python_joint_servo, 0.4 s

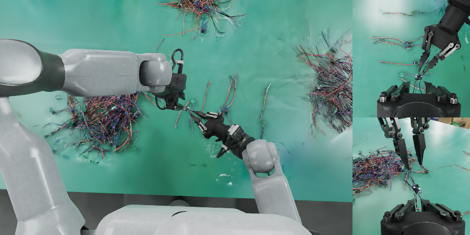R joints 96 -71 -158 114 -8 -27 -40, 376 -34 125, 50 64 -59, 79 -62 0, 16. L joints -45 -69 107 -100 -69 27 21, 397 4 195, -2 -32 -95, -99 10 -1, 30. Camera 145 17 1244, 19 1 -98, 4 -100 0
right.servo_j([1.679, -1.232, -2.762, 1.982, -0.140, -0.470, -0.707])
right.gripper.move(0.016)
left.servo_j([-0.783, -1.207, 1.868, -1.747, -1.210, 0.464, 0.364])
left.gripper.move(0.030)

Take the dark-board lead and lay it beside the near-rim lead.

right.servo_j([1.670, -1.236, -2.750, 1.978, -0.129, -0.461, -0.699])
right.gripper.move(0.000)
left.servo_j([-0.782, -1.207, 1.869, -1.751, -1.213, 0.467, 0.366])
left.gripper.move(0.031)
